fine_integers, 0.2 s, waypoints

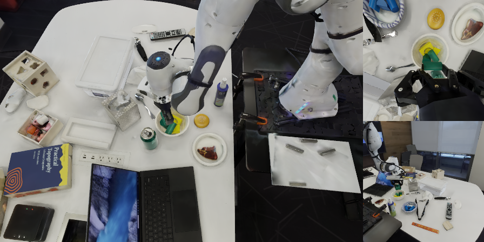R 521 88 123, 0 0 -100, -44 90 0, 60. Camera 416 544 994, 4 -45 -89, -100 -8 0
52149,8783,12265,-7093,30600,74,5961

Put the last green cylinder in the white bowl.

51869,8616,12268,-7253,30554,114,1909
